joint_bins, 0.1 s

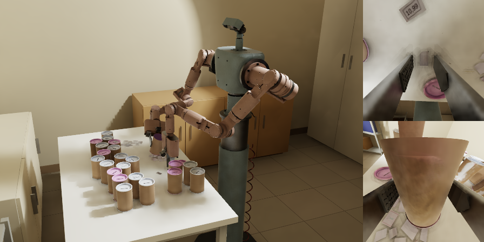R joints -78 66 69 -81 94 61 -97, 446 -97 87, 22 90 -37, 96 -15 23, 70. L joints -122 -111 149 -67 -18 101 -67, 418 62 21, -1 0 -100, 8 -100 0, 35. Camera 935 1683 905, -32 -88 -34, -94 34 0

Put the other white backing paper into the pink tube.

128 128 128 128 128 128 128 185 127 130 131 128 125 126 126 110
